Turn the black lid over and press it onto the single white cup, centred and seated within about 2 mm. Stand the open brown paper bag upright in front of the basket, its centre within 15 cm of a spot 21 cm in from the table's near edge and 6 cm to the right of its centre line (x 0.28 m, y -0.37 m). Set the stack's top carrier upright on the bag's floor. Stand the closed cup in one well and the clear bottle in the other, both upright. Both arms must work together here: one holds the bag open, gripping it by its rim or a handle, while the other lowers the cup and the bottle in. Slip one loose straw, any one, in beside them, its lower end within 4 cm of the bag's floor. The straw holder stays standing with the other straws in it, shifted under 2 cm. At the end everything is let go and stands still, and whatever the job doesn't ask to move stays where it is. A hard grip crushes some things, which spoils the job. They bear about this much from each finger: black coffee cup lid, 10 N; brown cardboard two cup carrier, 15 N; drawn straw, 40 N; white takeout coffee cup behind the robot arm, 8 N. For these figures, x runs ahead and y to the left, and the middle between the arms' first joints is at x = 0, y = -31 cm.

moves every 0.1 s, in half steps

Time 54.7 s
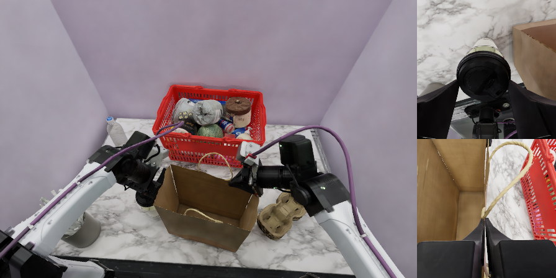C550 R520633326411539525524492597002 L453667337513595529591501458077

R499518504
R499518504
R501516504495502498499
R501516504495502498499
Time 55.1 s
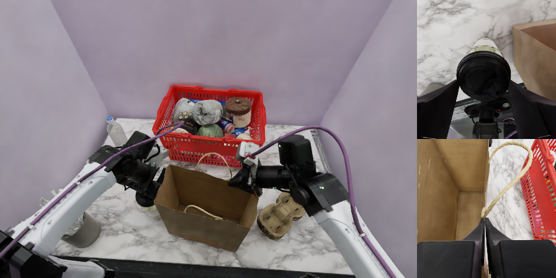C550 R520633326411539525524492597002 L453667337513595529591501458077

R503516503495502498499
R503516501494502496499
R504514501494502496499
R504514501494502496499
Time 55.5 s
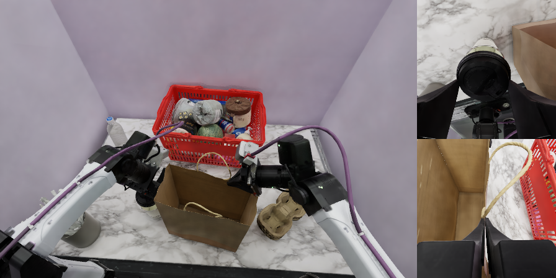C550 R519633327411538525523492597002 L453667337513595529591501458077

R504514501494502496499
R506514498494502496499
R506514498494502496540 L499512498511500494500
R506514498494502496540 L499526496520500491500
R507520485487498494540 L499532498516500492500
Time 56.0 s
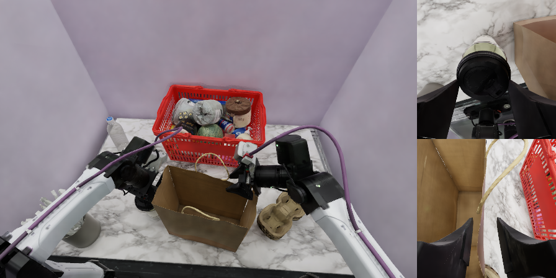C550 R519635327412540525524493597041 L452671333513595529591501458077

R509520467483494495540 L507520514513500493500
R520492465479498495537 L515510531509500497500
R530462464473504497522 L514516527504500499500
R543438472466516501500 L509520520
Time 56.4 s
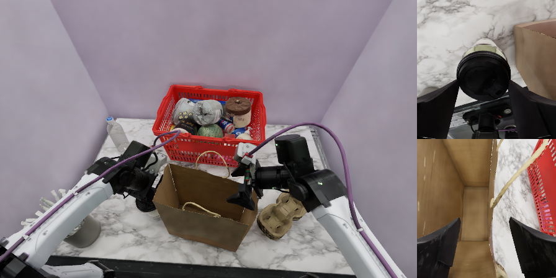C550 R521635325413545521524500597080 L452672334514594532591501458077

R548416481469526507500 L507520514498502501500
R552416486468534511500 L507516513
R548426485464536513500 L507514513498500501500
R543446491462540513500 L507514513
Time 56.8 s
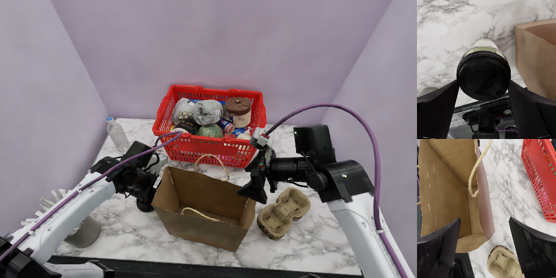C550 R528626325416547528537511592080 L452674335514594531591501458077

R543456495464544513500 L507516513498500501500
R542464500467548514500 L506514511
R542464504471552513500 L506516511498500501500
R541464507477554512500 L506514511
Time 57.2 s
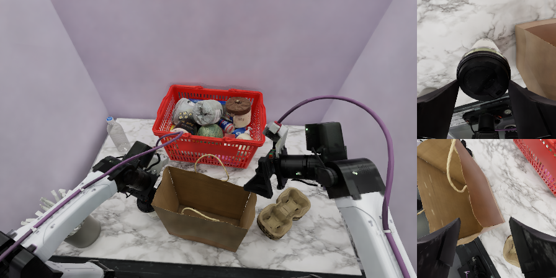C550 R535625326422550536555529578080 L452675335513595530591501458077

R541462507481554513500 L506516511496500501500
R543462508485556512500 L505518509
R544464510488558513500 L503518508
R543470514488558513500 L501518504496500501500
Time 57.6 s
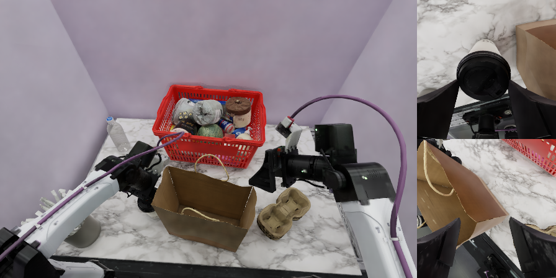C550 R540625328431555548572540557080 L453676335513595529591501458077

R542478517488558513500 L500520500
R545486520489560510500 L499522498494500502500
R548490521490560508500 L499524496492500503500
R552494522491560505500 L497526491491500505500
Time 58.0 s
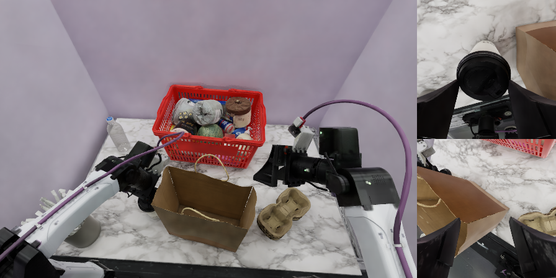C550 R546627330444560557582547531080 L453676336513595529591501458077

R556496520492560503500 L496530489489500506500
R558504520493560498500 L496530489489500506500
R561510516492560494500 L496528489489502504500
R563516511490558491500 L497522491491502503500
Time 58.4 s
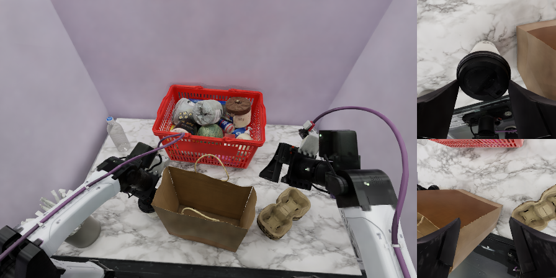C550 R554633332464569563589546501080 L453678336513595528591501458077

R564522507488556489500 L497520491491500503500
R564532501483554489500 L497520491492500503500
R562540495481554488500 L497520491492500503500
R561546493476552487500 L497518491492500503500
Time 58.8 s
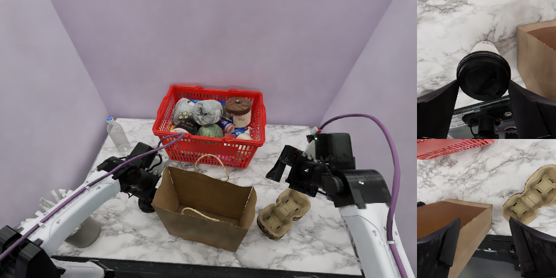C550 R560639333480576562590539480080 L453678336513595529591501458077

R561550493474552486500 L496518489491500505500
R559554494472552487500 L496518489491500505500
R557556493472552487500 L496518489491500505500
R554556489474552488500 L496518489491500503500
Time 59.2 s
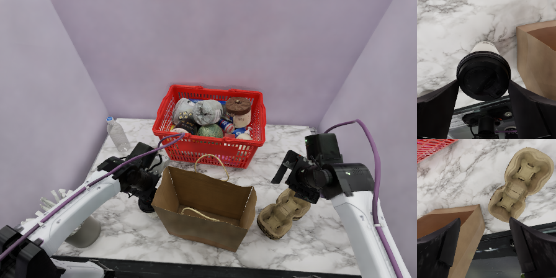C550 R567649332498586550586527456080 L453678336513595529591501458077

R554554489474554488500 L496518489491500503500
R550556493476554487500 L496518489491500503500
R550558497478552487500 L496516489492500503500
R545566497479548488500 L496516489493500505500
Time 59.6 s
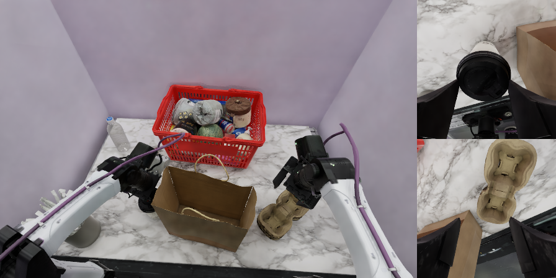C550 R573661330514594533575512434080 L453678336513595528591501458077

R541564496483540489500 L496516489493500505500
R534552499488534491500 L494516489491500505500
R527538503497526492500 L496516489492500503500
R522528507502520493500 L496516489492500503500
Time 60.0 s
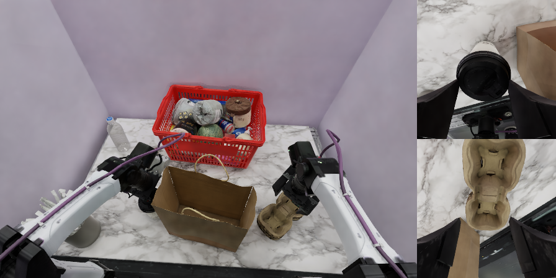C550 R576672328520596519567501425080 L453678336513595528591501458077

R520522508504516494500 L496516489491500503500
R518518508504514494500 L496516489491500503500
R517512511507512495500 L496516489493500505500
R516510509507512495500 L496516489493500505500
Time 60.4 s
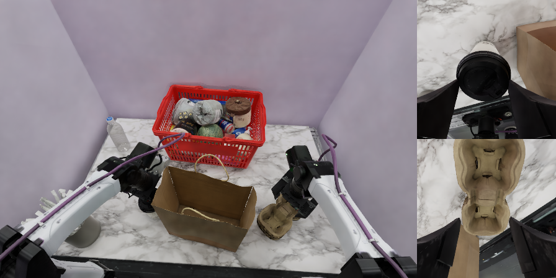C550 R576677327521596516565498424080 L453678336513595528591501458077

R516508509507510495500 L494516489493500505500
R516508509507510495500 L496516489491500503500
R516508509505510496500 L496516489492500503500
R516502509507510495500 L496516489491500503500
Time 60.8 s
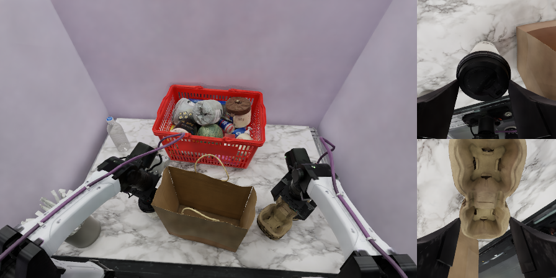C550 R576679326522596515565498424080 L453678336513595528591501458077

R517496511507510495500 L496516489492500503500
R517492511507510495500 L496516489493500505500
R515490512507510495500 L496516489493500505500
R515490512507510495500 L496516489491500505500
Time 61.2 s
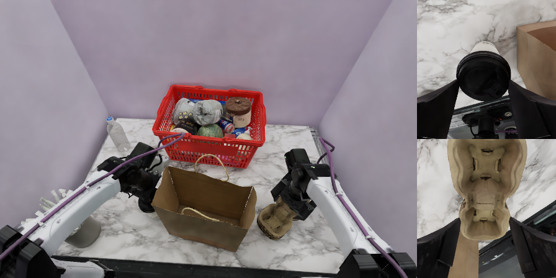C550 R577680326522596515564497423080 L453678336513595528591501458077

R514490510507510495500 L496516489491500503500
R512490511508508497500 L496516489492500503500
R510490509508506497500 L496516489492500503500
R505490507506502498500 L496516489492500503500
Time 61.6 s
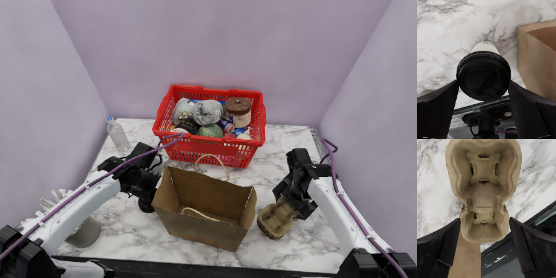C550 R578680327524596515561497421080 L453678336513595528591501458077

R502490506 L496516489493500505500
R499492503 L494516489493500505500
R499492503 L494516489491500505500
R499492503 L496516489491500503500
R499492503 L496516489492500503500
